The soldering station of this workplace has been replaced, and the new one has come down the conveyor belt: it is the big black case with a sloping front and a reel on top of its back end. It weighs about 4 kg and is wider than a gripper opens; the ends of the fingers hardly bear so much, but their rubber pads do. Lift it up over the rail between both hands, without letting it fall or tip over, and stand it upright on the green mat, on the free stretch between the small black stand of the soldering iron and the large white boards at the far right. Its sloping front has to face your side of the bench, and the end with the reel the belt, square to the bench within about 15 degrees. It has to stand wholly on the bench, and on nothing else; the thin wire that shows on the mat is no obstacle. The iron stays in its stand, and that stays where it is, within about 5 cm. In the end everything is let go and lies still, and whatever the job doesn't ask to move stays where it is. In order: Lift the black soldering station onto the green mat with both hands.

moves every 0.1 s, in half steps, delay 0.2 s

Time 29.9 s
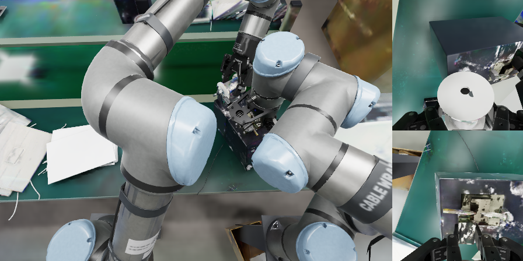C565 R551636315521597511451501587027 L527630341470580448546464419068

R494504476500518500490 L517512481497520503490
R494504479500516500490 L516510482497518503490
R495504482500514500490 L513510482497516503490
R495504482500514500490 L513510482497514503490
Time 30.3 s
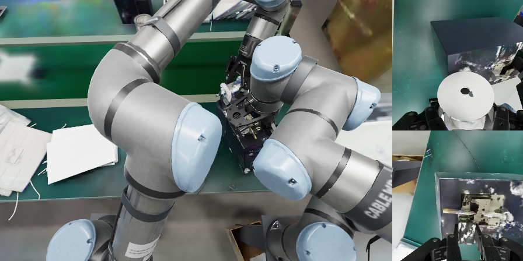C565 R551636312522597509458501591027 L529630340465580451539465415068

R495504485500512500490 L512510484497514503490
R496504486500512500490 L512510484497512503490
R496504486500510500490 L510510482497512503490
R496504489500510497490 L509510484499510501490
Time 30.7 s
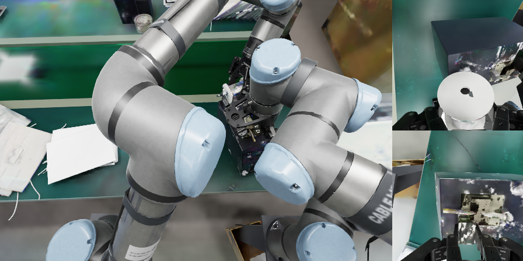C565 R550637310523597508464501593027 L530631339462580454534466412068

R496502489500508497490 L509510484499510501490
R495502490500508497490 L508510485497508503490
R497502492500508500490 L508508485497508503490
R495502493500506500490 L505506486497506503490
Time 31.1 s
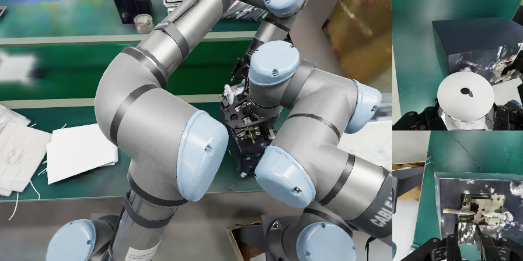C565 R550637308523597507468501595027 L532631338460581456530467411068

R495502493500506500490 L505506486497506503490
R495502493 L505506486496506502490
R497502492501506499490 L508506485496506502490
R497502492501506499490 L508506485496506502490
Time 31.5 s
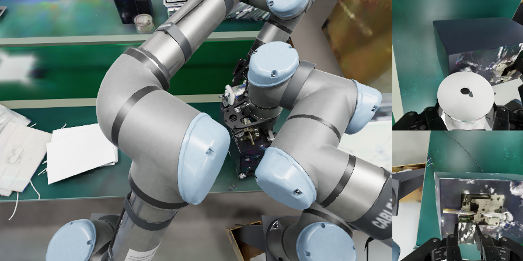C565 R550637307523597506470501596027 L532631338458581458528467410068

R497502492501506499490 L508508485497506500490
R498502493500506500490 L506508487499506501490
R498504493499506499490 L506508487499506501490
R497502495 L503508487497506503490
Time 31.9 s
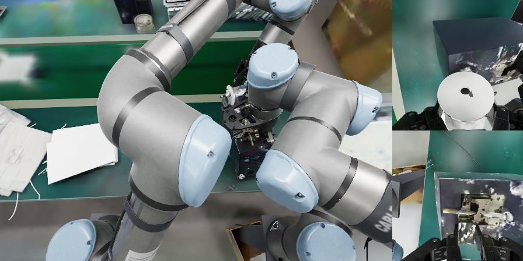C565 R550637306524597506473501596027 L533631337457581459526467409068

R497502497 L503506487
L502504489
L499504489
L499504489
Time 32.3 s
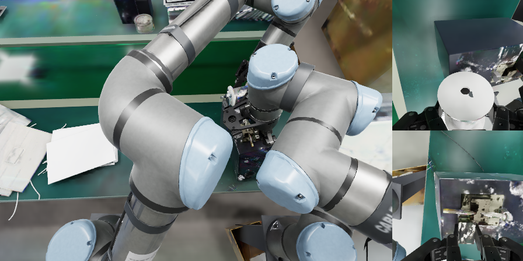C565 R550637305524597505475501597027 L534632337456581461524468408068

L498506490
L498506490
L498506490
L498506490
L498506490
L498506490
L498506490
L498506490
L498506490
R497502500 L499506492
R499504499500502500490 L499508492
R497506497 L501510493496504502490
R498510496500504500490 L502514494496506502490
R498514493500506500490 L505518497496506504490
R498516493500508500490 L506520500496508504490
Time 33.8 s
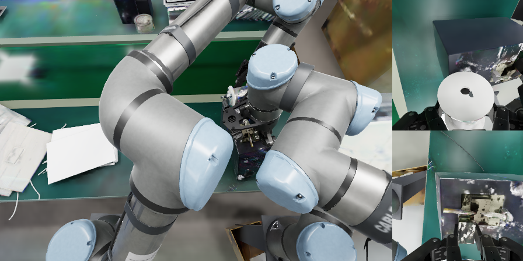C565 R550637305524597505476501597027 L534632337456581461523468408068

R498518493500508503490 L506522500496508504490
R498520493500508503490 L506522500496510504490
R500518494499508501490 L504520498496508504490
R500518494497508503490 L506520500498508506490
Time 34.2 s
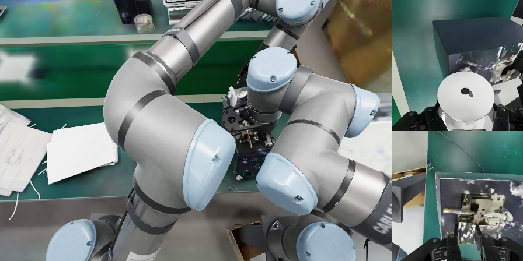C565 R550639305523597504479500598027 L535633337454580462520468408068

R500516494497508503490 L504518498498506506490
R500516494499506501490 L504518498498506506490
R500516494499506501490 L503518500498506506490
R501516496 L501518499498504506490
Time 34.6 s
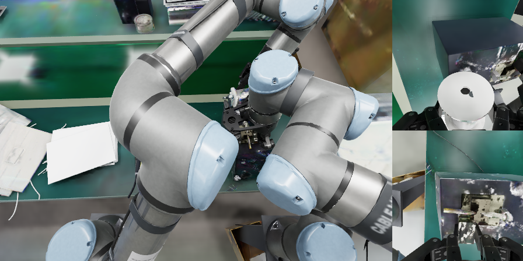C565 R550640304521598504482500598027 L536634337452580463517468407068

R501516496497504500490 L501516499498504506490
R501514496 L501514499496504504490
R501512496 L500514497496502504490
R501512496497502500490 L499514499496502504490
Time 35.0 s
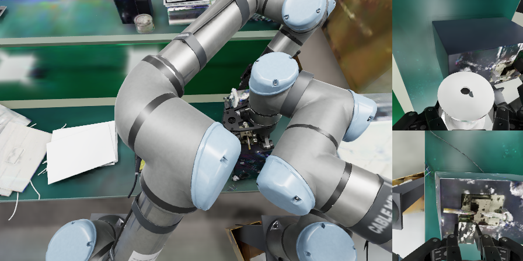C565 R550642304520598503484500599027 L536636337450579464516468407068

R501512496 L500512497496502504490
R501512496 L499512499
R501512496499502501490 L497512497
R501512496 L497512497
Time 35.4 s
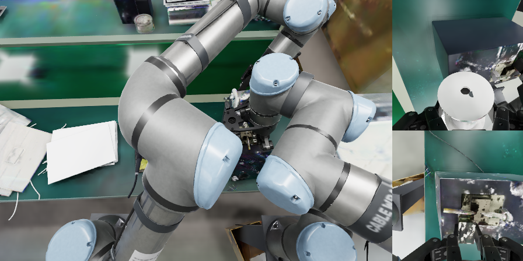C565 R550642304520598503485500599027 L537636337449578464516467407068

R501512496 L497512497
R501512496 L497512497499500504490
R501512496 L497514497
R501512496 L496514499
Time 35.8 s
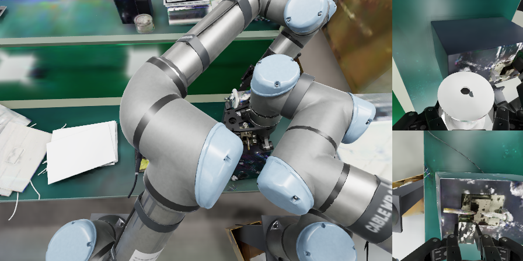C565 R550643304519598503485500599027 L537637337449578464515467407068

R501512496 L496514499
R501512496 L496514499
R502512494 L496514496
R502512494 L496512496
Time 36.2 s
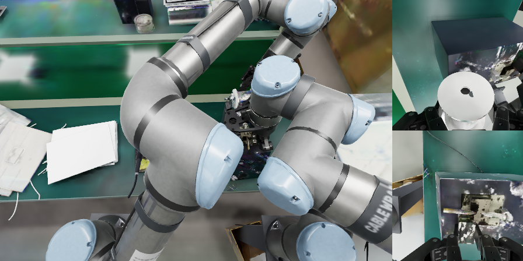C565 R550644304519598504485499599027 L537637337448578465516468407068

R501512493 L496512496
R502510491 L497510495
R502510491 L495510493
R502510491 L495510493
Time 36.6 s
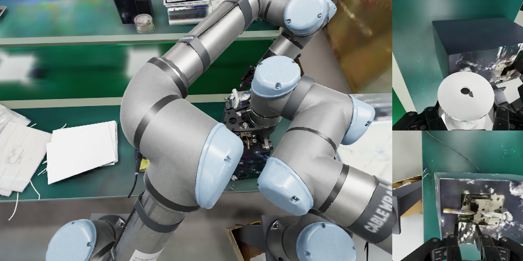C565 R550644305518598504485499599027 L537638337448578465516468406068

R502510491 L495510493
R502510491 L495510493
R502510491 L495510493
R502510491 L497510495
R502510491 L497508495
R502510491 L497508495
R502510491 L497508495
R502510491 L497508495
R502510491 L497508495
R502510491 L497508495
R502510491494500498528 L498508493495500503520
R502510491494500498528 L498508493495500503520
R502510491494500498528 L498508493496500502520
R502510491494500498528 L498508493496500502520
R504508496497500497521 L498508496497500503514
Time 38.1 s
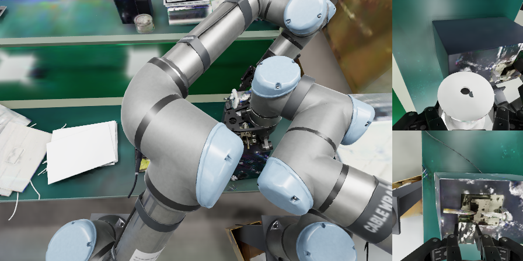C565 R549644304518598503485500599034 L537638337448578464516468407074

R505506497497500497507 L497508497
R505506497 L497506497
R503504497 L499506499
R501504499
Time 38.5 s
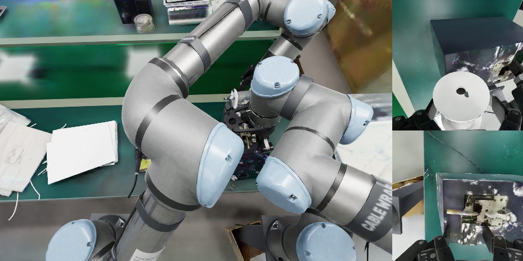C565 R550645304519598502485501599055 L537638337448577464516467407087

hold
hold
hold
hold
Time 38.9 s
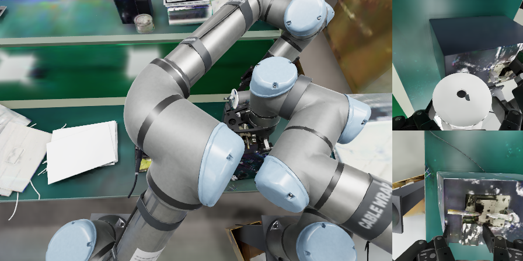C565 R550645304519598501485502599056 L537639337447576463516467407087

R497490503 L500488506
R496480504 L499476510
R495476506 L499474513
R493466505 L497468513
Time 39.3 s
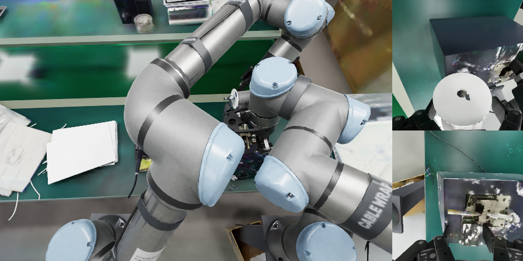C565 R550645304519598501485502599056 L537638337447576463516467407087

R492460503 L495466514
R490454502 L494464513
R489450501 L494462513
R489448501 L492462515
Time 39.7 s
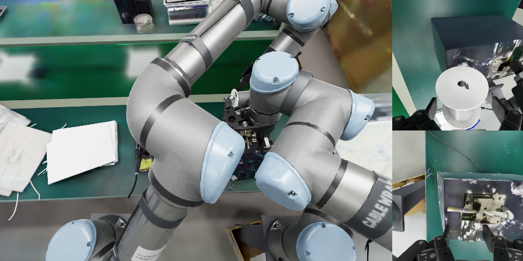C565 R549641304519598501485502599056 L537634338447576463516467407087

R489448501 L492462515
R489448501 L492462515
R489448501 L494462513
R489448498 L494464513
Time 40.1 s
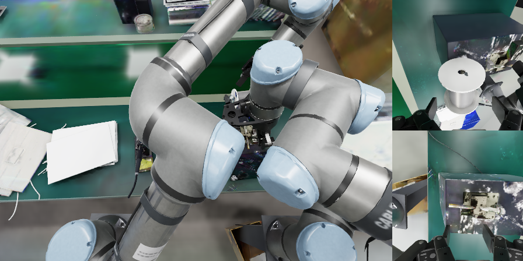C565 R548636304519598501485502599056 L536630340447576463516467407087

R490458499 L495470512
R493470499 L495480509
R496480499 L496488504
R497488500 L497494503
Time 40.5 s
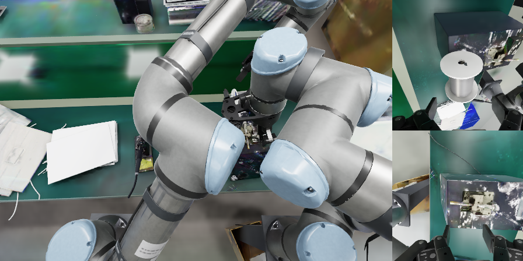C565 R547630304519598501485502599056 L535626341447576463516467407087

R497492500
R497494500
hold
hold
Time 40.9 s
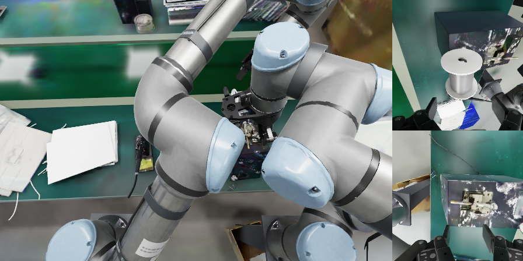C565 R547629304519598501485502599056 L535625342447576463516467407087

hold
hold
hold
hold
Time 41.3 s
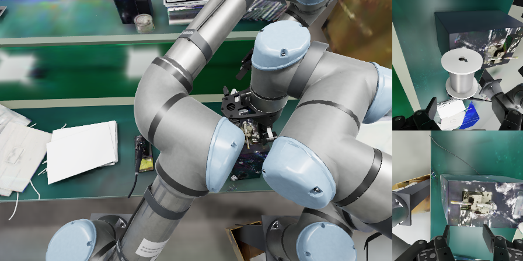C565 R547629304519598501485501599056 L535625342447576463516467407087

hold
hold
hold
hold
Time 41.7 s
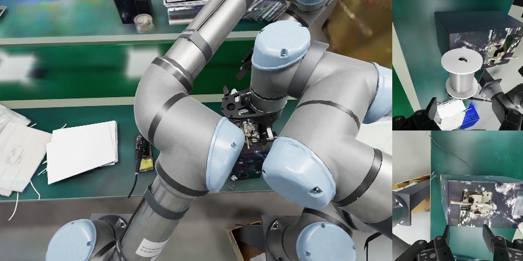C565 R546629304519598502485501599056 L535625342447576463516467407087

hold
hold
hold
hold
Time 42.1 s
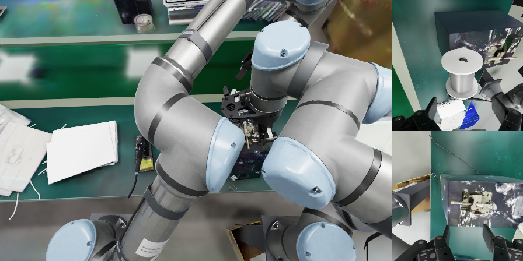C565 R547629304519598501485501599056 L535625342447576463516467407087

hold
hold
hold
hold
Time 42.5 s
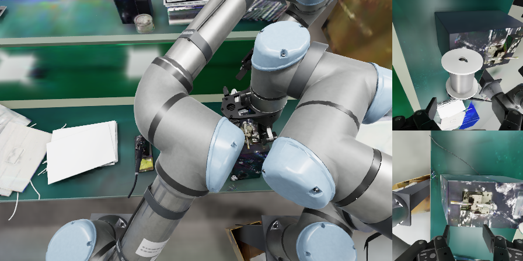C565 R547629304519598501485501599056 L535625342447576463516467407087

done
